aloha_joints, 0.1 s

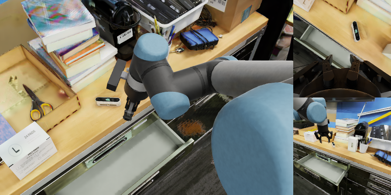R joints -195 -74 117 -142 -80 -53, 568 26 441, 20 12 -97, 61 -79 3, 52. Camera 129 301 1176, 48 -37 -80, -61 -79 0
[-3.412, -1.299, 2.044, -2.479, -1.398, -0.922, 0.61]

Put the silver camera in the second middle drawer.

[-3.365, -1.154, 1.790, -2.322, -1.408, -1.016, 0.61]
